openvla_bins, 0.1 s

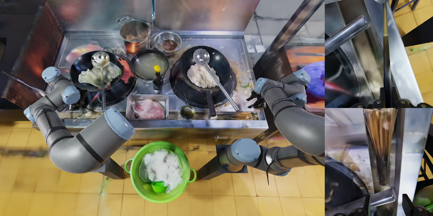R 525 -28 1158, -48 40 78, -5 88 -48, 49. L -470 -7 1127, 9 47 88, -34 84 -42, 12. Camera 1202, 1 -43 -90

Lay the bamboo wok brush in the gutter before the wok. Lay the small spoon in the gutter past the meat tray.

107 127 125 134 136 125 142 128 128 143 128 122 118 2
